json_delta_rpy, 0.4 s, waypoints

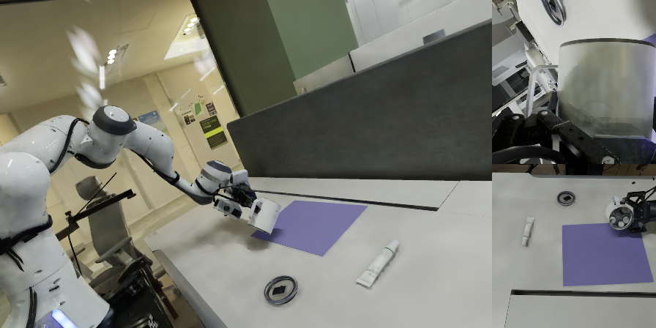R 556 3 88, -15 -91 -38, 58 23 -78, 85. Camera 169 -671 429, 49 85 -19, 76 -53 -39

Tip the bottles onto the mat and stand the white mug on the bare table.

{"arm": {"position": {"x": -36.7, "y": 34.1, "z": -12.1}, "rotation": {"roll": 14.7, "pitch": 17.3, "yaw": 0.5}, "grip": 0.50}}
